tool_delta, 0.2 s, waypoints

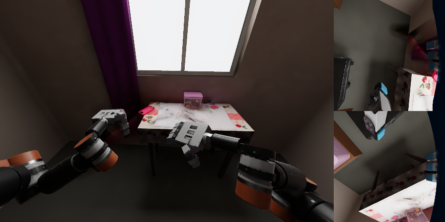R 112 457 349, 45 89 9, 27 -4 -96, 141, tips -102 -33 150, -164 -200 127, -134 -217 126, -104 -235 124. L -265 454 505, 1 100 -9, -61 7 79, 145, tips -104 35 147, -157 205 127, -127 222 126, -95 235 127. Base. Head 0 32. Camera 567, 0 53 85, 100 0 0

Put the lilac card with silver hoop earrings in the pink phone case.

R500500500499499501501t501500500m499499499r499499499 L500500500499499501499t500500500i500500500m500500500r500500500 B527486498
